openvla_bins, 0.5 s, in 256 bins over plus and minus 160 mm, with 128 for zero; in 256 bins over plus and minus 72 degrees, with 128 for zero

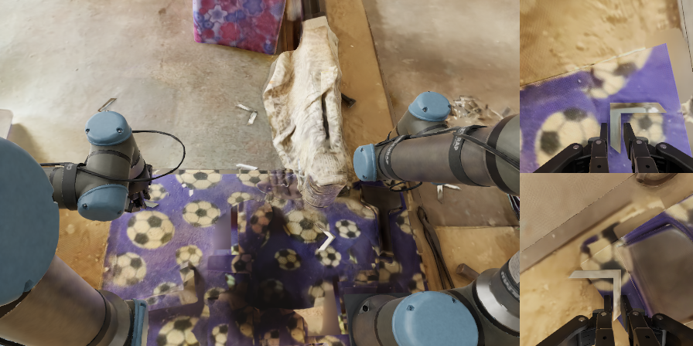R 349 5 993, -5 50 87, -47 75 -46, 15. L -305 73 885, -9 49 87, 21 -84 50, 23. Camera 872, 8 -44 -89

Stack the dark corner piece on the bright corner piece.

128 126 124 128 127 128 1 128 128 128 128 128 128 129
